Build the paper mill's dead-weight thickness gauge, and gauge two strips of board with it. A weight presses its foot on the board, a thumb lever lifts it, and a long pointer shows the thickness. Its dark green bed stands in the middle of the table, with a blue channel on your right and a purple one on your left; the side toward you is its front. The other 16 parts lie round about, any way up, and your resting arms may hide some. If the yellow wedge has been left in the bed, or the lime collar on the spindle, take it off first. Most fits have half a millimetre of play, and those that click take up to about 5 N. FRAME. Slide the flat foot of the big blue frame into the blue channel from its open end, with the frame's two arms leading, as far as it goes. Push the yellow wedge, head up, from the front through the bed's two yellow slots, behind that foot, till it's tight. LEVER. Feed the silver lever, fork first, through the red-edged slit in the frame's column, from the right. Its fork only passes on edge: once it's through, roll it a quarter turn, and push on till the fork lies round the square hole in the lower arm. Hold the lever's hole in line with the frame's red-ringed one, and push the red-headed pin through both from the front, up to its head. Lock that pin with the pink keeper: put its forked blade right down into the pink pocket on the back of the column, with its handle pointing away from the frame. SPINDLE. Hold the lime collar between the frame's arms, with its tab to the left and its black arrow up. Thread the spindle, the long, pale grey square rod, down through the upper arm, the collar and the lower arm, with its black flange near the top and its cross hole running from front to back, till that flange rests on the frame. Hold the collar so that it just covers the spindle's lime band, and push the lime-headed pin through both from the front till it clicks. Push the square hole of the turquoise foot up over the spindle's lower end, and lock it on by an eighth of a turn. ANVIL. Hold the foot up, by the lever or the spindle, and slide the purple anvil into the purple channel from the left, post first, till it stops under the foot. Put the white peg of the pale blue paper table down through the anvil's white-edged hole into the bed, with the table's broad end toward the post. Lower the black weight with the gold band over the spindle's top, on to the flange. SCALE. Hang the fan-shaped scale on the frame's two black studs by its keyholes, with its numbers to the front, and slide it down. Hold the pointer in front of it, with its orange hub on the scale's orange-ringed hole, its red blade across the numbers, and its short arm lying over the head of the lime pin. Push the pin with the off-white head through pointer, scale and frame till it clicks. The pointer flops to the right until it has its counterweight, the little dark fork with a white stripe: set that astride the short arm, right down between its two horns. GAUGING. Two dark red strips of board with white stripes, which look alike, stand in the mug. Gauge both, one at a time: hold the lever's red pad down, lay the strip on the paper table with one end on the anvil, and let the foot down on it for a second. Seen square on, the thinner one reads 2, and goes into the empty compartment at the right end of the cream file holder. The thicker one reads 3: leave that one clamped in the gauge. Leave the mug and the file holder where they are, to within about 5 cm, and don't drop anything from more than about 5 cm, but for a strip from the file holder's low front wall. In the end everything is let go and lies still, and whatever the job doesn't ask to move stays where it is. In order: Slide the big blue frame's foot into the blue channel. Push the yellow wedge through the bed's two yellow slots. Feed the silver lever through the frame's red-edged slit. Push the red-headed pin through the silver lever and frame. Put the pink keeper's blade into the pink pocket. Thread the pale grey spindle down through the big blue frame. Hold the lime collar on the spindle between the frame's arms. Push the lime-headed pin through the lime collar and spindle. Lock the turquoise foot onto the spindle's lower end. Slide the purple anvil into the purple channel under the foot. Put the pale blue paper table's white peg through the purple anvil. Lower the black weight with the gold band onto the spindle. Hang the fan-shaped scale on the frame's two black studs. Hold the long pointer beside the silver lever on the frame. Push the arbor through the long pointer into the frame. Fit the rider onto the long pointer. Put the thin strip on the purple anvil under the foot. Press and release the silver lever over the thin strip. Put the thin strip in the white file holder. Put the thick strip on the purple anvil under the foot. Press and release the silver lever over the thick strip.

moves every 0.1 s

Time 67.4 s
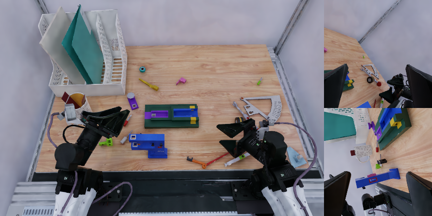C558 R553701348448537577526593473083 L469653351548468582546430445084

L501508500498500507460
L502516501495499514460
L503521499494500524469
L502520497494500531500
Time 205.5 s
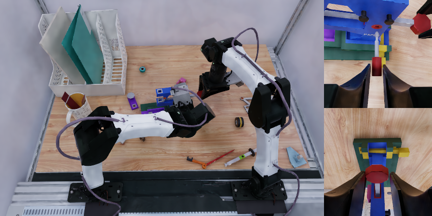C558 R540701392501600495514495401034 L523701377499552585596477516014

L497498505
L498499504
L499500503
L499501503
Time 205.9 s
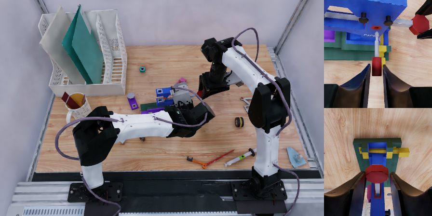C558 R540701392501600495514495401034 L523700377499552586596477515014

L499501503
L499501503
L499501503
L499501503
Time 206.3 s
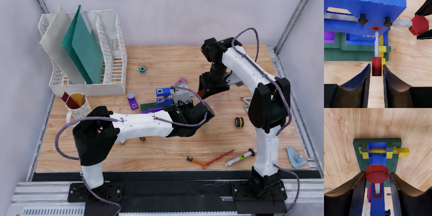C558 R540701392501600495514495401034 L523700378499552585596477515014

L499501501
hold
L499502499
L499502499
L499502499
L499503499
L500502498
L502502497
L501503496
L500505495
L500505496
L499505496
L499505497
L499505497
L499504497
L499504497
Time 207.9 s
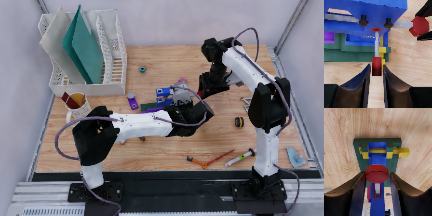C558 R540701392501600495514495401034 L523700378499552585596476515014

L499504498
L500503498
L501501498
hold
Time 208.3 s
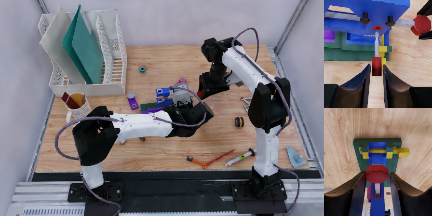C558 R540701392501600495514495401034 L523701377499552585596476515014

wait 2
L498501501
L498501501
L498501501
L498501501
hold
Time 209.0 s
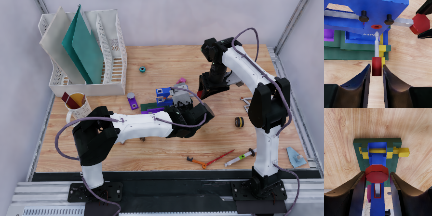C558 R540701392501600495514495401034 L523701377500552585596476515014

hold
L499501502
L499500504
L499500506
L499499507
L500499507
L499499509
L500499508
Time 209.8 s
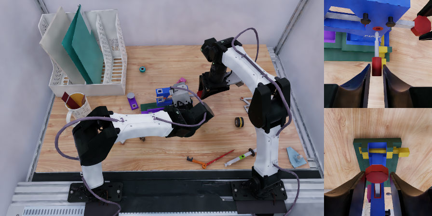C558 R540701392501600495514495401034 L522701378499552586596477516014

L501499507
L503499505
L504499504
L504499504
L504499504
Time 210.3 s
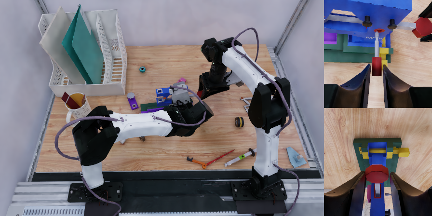C558 R540701392501600495514495401034 L522701378498552586596477516014

L504499504
L504499503
L504499502
L504499502
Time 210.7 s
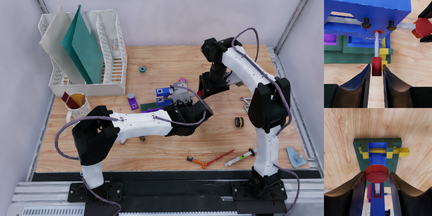C558 R540701392500600495514495401034 L522701379499552586596477515014

L503499502
L502499501
hold
hold
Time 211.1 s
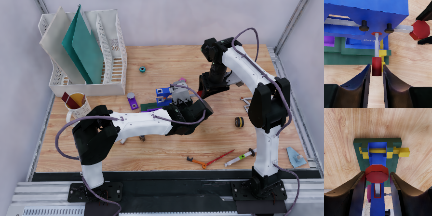C558 R540701392500600495514495401034 L523700380499552586596476515014

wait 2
L500500502
L500500504
L499500507
L499500508
L500500507
